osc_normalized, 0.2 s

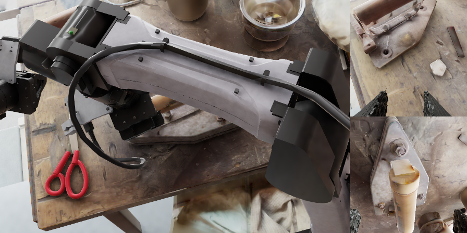R 290 19 175, 28 -18 -94, 96 15 26, 84. L 424 211 127, 66 -36 -66, -47 -88 1, 36. Camera -21 -6 715, 44 -4 -90, -25 -97 -8

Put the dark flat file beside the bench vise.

done
